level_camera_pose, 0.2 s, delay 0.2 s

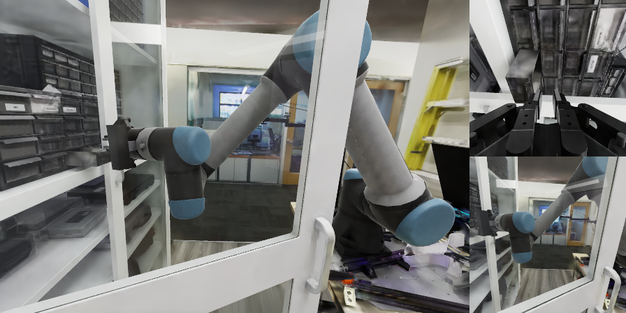R -328 84 511, -88 9 46, -8 -100 4, 16. Camera 166, 1 20 98, 100 -5 0
R418521378412509546492400504016

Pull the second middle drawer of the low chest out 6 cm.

R412517378412509546492400504016
